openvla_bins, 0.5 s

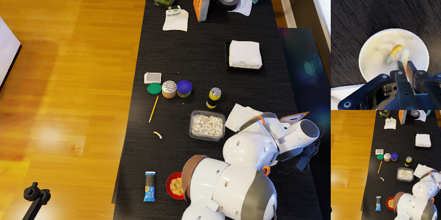R 489 216 1058, 0 45 89, -64 69 -34, 10. Camera 1137, 0 -45 -89

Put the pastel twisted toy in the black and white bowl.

127 136 144 128 128 128 0
